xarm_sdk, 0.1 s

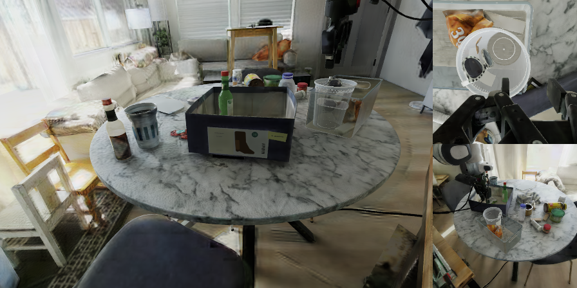R 431 -129 214, -1 -12 -99, 4 99 -12, 48. Camera 245 569 339, 59 -64 -49, -76 -65 -6
arm.set_servo_cartesian([431.3, -128.8, 214.4, -173.1, 0.0, 177.7])
arm.set_gripper_position(461)

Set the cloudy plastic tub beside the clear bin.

arm.set_servo_cartesian([430.6, -127.2, 203.6, -173.1, -0.1, 177.8])
arm.set_gripper_position(459)
